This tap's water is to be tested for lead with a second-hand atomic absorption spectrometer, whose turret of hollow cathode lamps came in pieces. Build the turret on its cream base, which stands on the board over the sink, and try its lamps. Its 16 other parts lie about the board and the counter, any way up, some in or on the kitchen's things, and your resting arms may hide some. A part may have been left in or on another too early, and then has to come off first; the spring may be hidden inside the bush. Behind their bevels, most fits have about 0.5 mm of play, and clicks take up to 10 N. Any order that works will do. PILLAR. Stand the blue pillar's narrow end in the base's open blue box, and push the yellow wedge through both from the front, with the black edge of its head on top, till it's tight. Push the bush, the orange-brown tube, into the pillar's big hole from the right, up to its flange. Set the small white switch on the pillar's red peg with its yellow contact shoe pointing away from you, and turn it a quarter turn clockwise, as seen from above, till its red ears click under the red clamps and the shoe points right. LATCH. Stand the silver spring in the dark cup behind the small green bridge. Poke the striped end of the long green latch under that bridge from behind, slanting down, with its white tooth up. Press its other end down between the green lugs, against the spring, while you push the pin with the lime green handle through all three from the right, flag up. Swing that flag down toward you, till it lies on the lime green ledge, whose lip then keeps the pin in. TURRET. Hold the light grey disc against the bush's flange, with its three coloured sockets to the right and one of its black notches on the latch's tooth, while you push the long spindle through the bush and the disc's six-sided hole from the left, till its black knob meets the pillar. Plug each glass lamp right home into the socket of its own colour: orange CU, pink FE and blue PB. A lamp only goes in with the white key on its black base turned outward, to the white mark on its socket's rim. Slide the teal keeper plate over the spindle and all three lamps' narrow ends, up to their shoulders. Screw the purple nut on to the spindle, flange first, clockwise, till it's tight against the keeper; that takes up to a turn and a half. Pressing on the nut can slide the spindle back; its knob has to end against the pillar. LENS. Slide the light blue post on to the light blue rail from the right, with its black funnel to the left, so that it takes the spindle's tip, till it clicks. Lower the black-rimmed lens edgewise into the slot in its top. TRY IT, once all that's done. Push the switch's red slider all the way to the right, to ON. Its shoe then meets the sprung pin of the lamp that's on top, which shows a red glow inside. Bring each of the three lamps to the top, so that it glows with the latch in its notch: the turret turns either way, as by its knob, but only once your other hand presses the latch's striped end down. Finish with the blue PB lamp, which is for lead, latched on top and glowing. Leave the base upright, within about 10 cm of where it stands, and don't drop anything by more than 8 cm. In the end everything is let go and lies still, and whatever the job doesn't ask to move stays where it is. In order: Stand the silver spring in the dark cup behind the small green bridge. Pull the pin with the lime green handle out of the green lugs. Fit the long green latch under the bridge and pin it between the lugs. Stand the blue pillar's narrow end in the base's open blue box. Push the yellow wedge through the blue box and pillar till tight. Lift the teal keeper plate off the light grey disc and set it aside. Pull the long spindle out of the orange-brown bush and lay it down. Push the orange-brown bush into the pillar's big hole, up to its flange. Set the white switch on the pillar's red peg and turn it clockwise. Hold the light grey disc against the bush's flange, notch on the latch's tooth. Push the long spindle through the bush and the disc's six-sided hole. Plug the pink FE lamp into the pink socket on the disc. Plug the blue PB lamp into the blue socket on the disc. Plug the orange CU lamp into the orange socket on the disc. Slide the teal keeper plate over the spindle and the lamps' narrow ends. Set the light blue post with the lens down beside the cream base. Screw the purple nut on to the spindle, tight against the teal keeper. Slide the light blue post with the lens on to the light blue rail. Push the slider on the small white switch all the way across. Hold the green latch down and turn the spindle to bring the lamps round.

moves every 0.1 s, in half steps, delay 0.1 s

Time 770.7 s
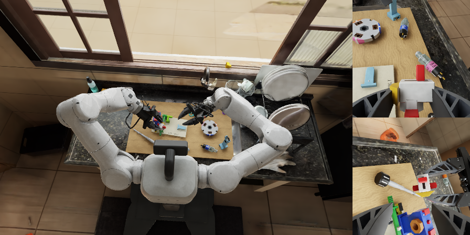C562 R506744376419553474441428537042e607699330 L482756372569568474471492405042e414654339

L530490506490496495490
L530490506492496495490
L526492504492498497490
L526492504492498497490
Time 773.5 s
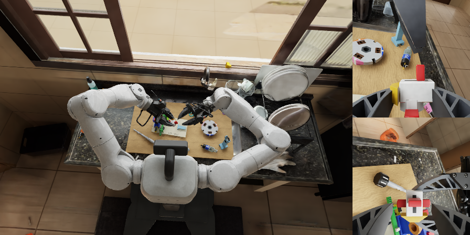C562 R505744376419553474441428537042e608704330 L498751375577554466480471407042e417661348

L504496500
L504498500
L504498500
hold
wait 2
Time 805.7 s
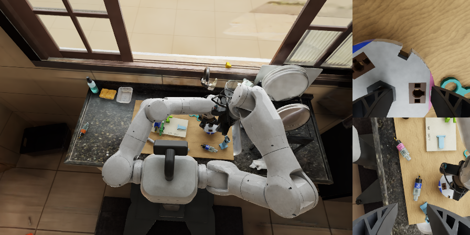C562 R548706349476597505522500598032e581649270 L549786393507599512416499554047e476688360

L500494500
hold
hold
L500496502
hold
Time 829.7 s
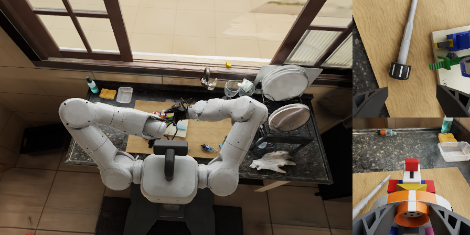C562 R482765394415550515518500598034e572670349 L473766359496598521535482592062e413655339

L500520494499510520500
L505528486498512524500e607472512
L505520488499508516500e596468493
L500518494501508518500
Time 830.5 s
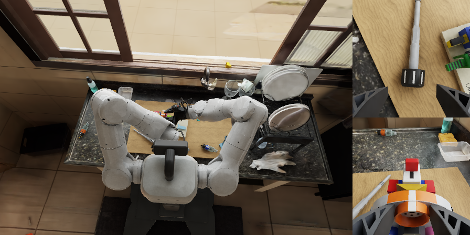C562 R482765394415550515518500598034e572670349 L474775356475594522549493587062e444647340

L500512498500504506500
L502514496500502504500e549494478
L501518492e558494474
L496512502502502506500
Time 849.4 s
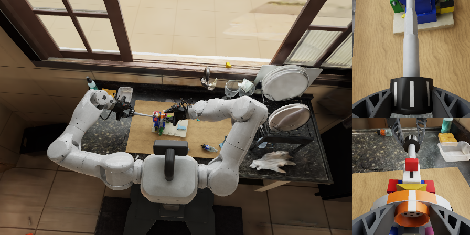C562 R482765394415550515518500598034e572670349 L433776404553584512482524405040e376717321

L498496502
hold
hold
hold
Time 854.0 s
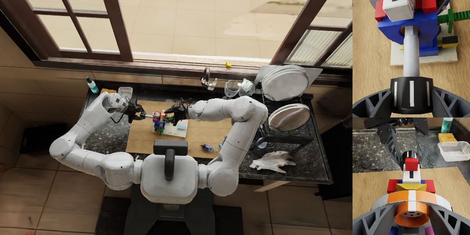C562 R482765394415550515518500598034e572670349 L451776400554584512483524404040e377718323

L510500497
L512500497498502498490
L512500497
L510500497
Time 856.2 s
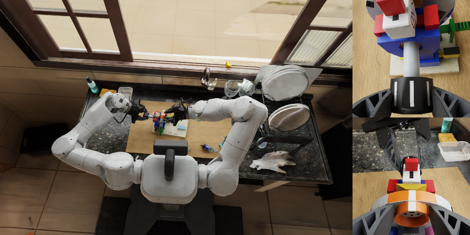C562 R482765394415550515518500598034e572670349 L456776399554583511483524404040e378720325

L504500498
L504500498
L506500498
L508500497
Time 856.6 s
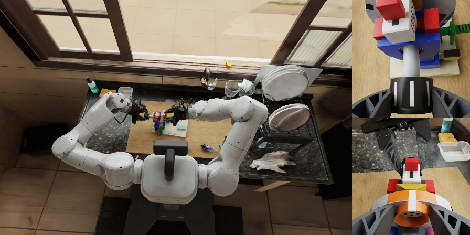C562 R482765394415550515518500598034e572670349 L457776399554583511483524404040e378720326

L508500497
L508500497
L508500497
L508500497
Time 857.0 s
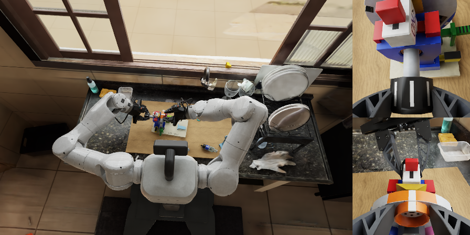C562 R482765394415550515518500598034e572670349 L458776399554584511483524404040e378720326

L506500498
L506500498
L506500498
L506500498
L506500498
L506500498
L506500498
L506500498
L506500498
L506500498
L506500498
L506500498
L512500497
R498500500 L516500495
L520500495
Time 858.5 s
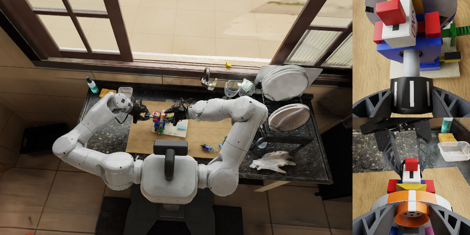C562 R482765394415550515518500598034e572670349 L458776399553584511483523404040e378720326

L522500494
L524500494
L526500494
L528500494
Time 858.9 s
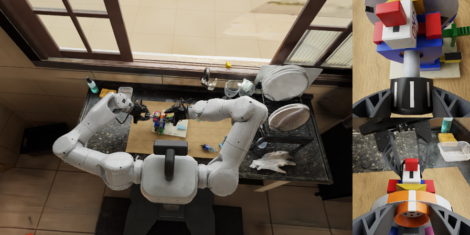C562 R482765395415550515518500598034e572670349 L458776399552584512484523404040e378720326

R496500500 L531500492
L533500492
L535500491
L537500491
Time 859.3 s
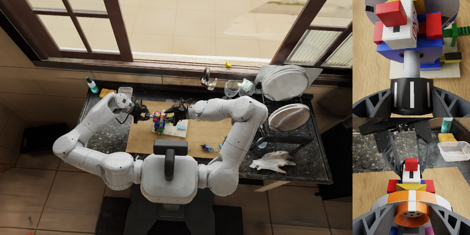C562 R482765395415550515518500598034e572670349 L458776399552585512484523404040e379720326

R496500500 L541500491500504496490
R496500500 L543500491500504496490
R496500500 L545500491500506494490
R494500500 L549500488502506494490
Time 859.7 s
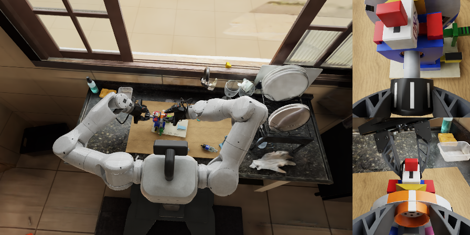C562 R482765395415550516518500598034e572670349 L458776399551585512485523404040e379720327

R494500500 L551500488502506494490
R494500498 L551500488500506494490
R496500498 L541498491500506494490
R500500500 L500500500500500500490
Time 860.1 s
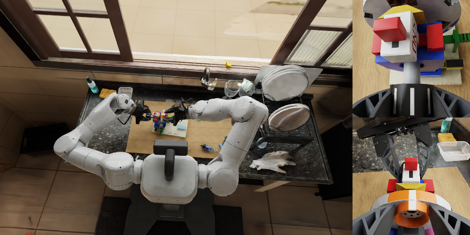C562 R482765395415550516518500598034e573670349 L462776399552584512484524404040e379721327

R500500500 L500500500500500500490
hold
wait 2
R500500500500500500514
R500500500500500500509
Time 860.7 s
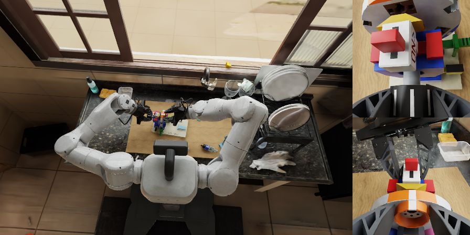C562 R482765394415550515518500598035e573670349 L463776398553584512484524404040e379721328

R500500500500500500507
hold
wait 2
R508506497 L498500500500500500514
R516512495 L498500500500500500509
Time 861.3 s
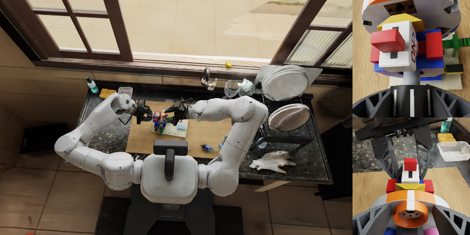C562 R482765395415550516518500598043e573670349 L463776398553584512484524404040e379721328

R520518495 L498500500500500500508
R516514495
R514514495498500498495
R514514495498500500495
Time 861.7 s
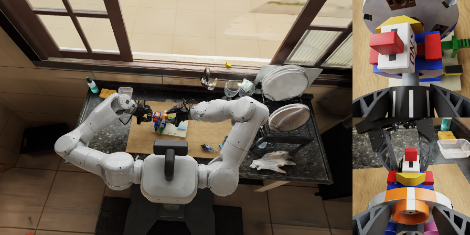C562 R485767394415550516518500598042e574671349 L463776398553584511483524404048e379721328

R512516495
R512514497
R510512499
R510510499
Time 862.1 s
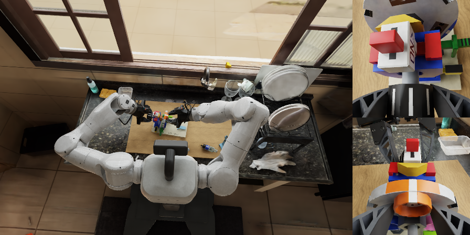C562 R487769393415550515518500598038e575672350 L463776398553584512484524404048e379721328

R508510499500500498484
R504510500500502498484 L498500502
R504512500500502498491
R504512496 L498498500
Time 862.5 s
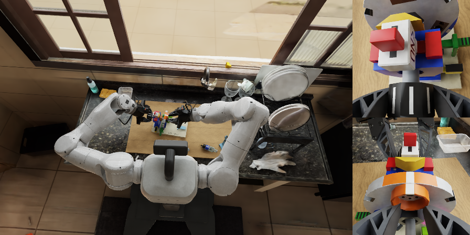C562 R488771394415550516519500598024e575673350 L463776398553584512484524404048e379721328

R502512496
R502510498 L498498500
R504510500
R504512500
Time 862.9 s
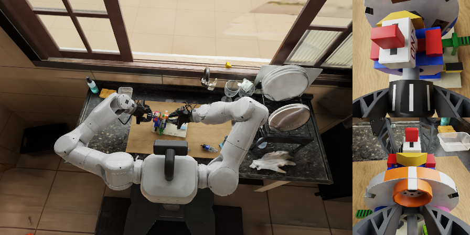C562 R488772393415550516518500598023e575674351 L462776398553584512484524404048e379721328

R504514498 L500498500
R506516498 L498498500
R506518498
R508516497 L496498502
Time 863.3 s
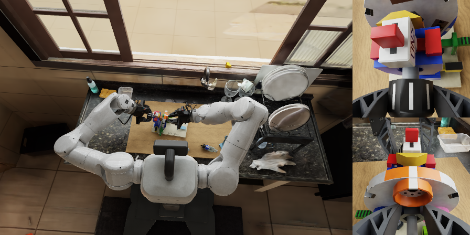C562 R488772393414549516518500598024e575674351 L462776398553584512484524404048e379721327

R508516497 L494498502
R508516497 L492498503
R508516497 L496498502
R508516497
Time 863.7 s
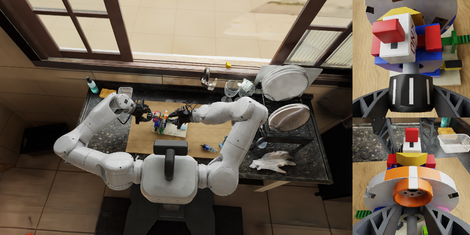C562 R488772394414549516518500598024e575674351 L461776398553584512484524404048e379721327

R508516497
R508516497
R508516497
R508516497
R508516497
R508516497
R508516497
R508516497
R508516497
R508516497
R508516497
R508510497498500496504
R508506497
R508502499500500498500
R504496500
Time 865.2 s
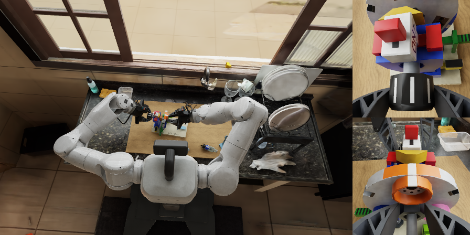C562 R488773393415550516518500598027e575674351 L461776399553584512484524404048e379721327

R504496500
R504498498
R508502497
R510504497
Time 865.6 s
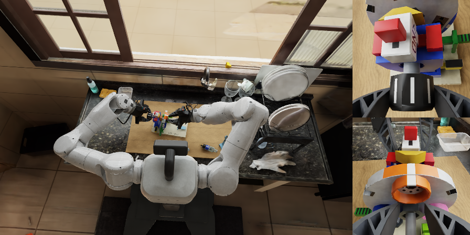C562 R489772394415549516518500598027e575674351 L461776399553584512484524404048e379721327

R510504497
R508504497
R508502495
R506504496500498500492 L500498498502500502516
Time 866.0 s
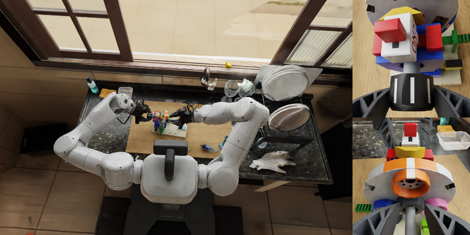C562 R490773393415550516518500598027e576674350 L461776399553584512484524404048e379721327

R502508498500498500492 L502498498502500502516
R502510500500500500495 L502496500504500504509
R502510498 L502496502504500504500
R502510498 L502496500504502504500
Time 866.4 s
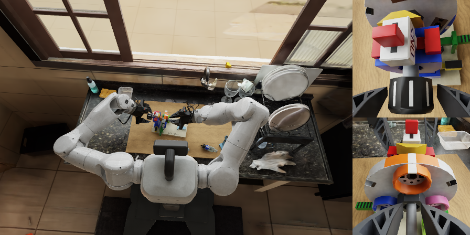C562 R491774393414549516518499598020e576675351 L462775398552585513483525405064e379721327

R502508498
R502504500 L502500500502500502460
L500502500500500502460
L500500500500500500460
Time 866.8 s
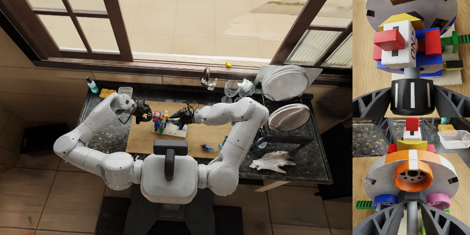C562 R491775393414549516518499598020e576676351 L462775398551585514482526405045e379720327

L500500500500500500461
L500500500500500500461
L500500500500500500461
hold
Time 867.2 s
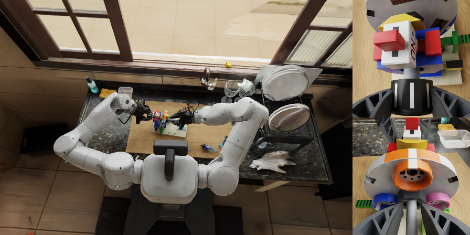C562 R491775393414549516518499598020e576676351 L462775398551585514482526405040e379720327

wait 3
R494498500
R488498501
R486496503498500500500
R490496503
R492496501
R492498499
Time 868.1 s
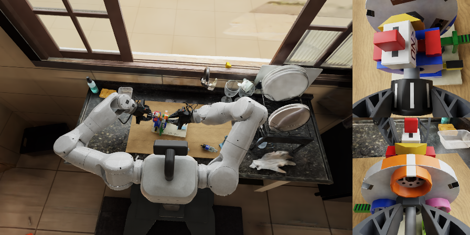C562 R489774394415550516518500598020e575675352 L462775398551585514482526405040e379720327

R490498501
R490498501
R490496501
R494498500
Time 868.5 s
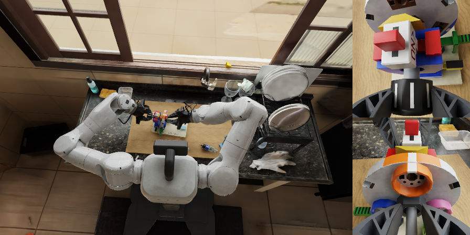C562 R488774394415550515518500598020e574675352 L462775398551585514482526405040e379720327

hold
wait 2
R494498500
R490498503
R488500503
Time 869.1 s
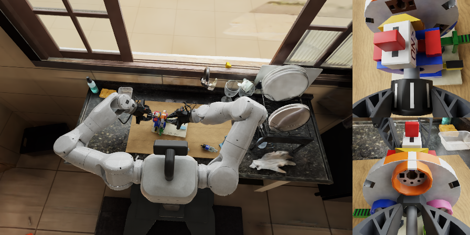C562 R487774394415550515518500598020e574675352 L462775398551585514482526405040e379720327

R486500503
R488498501
R492496501
R492496501
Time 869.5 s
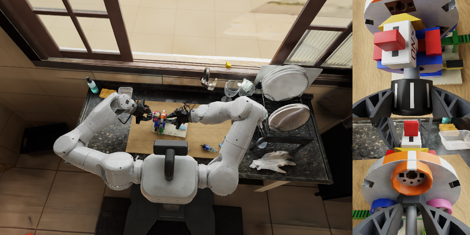C562 R486775394415550515518501598020e573676353 L462775398551585514482526405040e379720327

R492496501
R492496501
R492496501
R492496501
R492496501
R492496501
R492496501
R492496501
R492496501
R492496501
R492496501 L504500498
R492494501 L506502498
R492494501 L506500498
R492494501 L508500497
R492494501 L510502497
R492494501 L512502497
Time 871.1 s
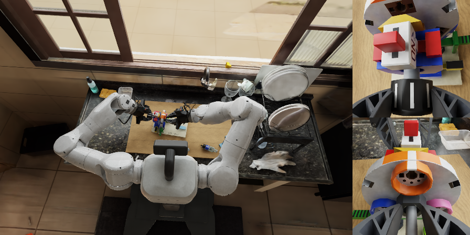C562 R486775394415550515518501598020e573676353 L462775398550585514483526405040e379720328

R492494501 L510500497
R492494501 L510500497
R492494501 L510500497
R492494501 L510500497
R492494501 L510500497
R492494501 L510500497
R492494501 L510500497
R492494501 L510500497
R492494501 L510500497
R492494501 L510500497
R492494501 L510500497
R492494501 L510500497
R492494501 L510500497
R494496500 L510502497
R496498498 L510504497500502494490
R496498498 L510504497494502494490
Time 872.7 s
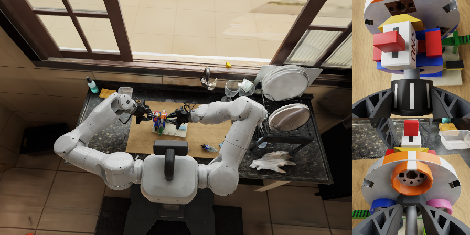C562 R486775394415550515518500598020e573676352 L462775398550585514483526405040e379721328

R496498500 L510504497488500497490
R496498500 L510502495498500498490
R496498498 L512502493510502495490
R494498498 L512500493514502495490
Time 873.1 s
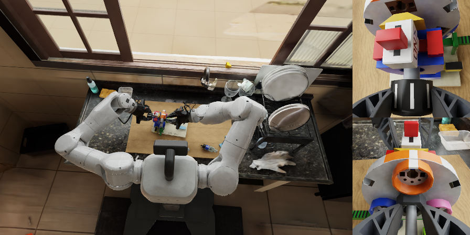C562 R486775394415550515518500598020e573676352 L462775398551585512483524404040e380721328

R494498498 L512498493514502495490
R496498498 L512500495502502498490
R496498498 L512500495488502501490
R494498498 L512500497490502499490
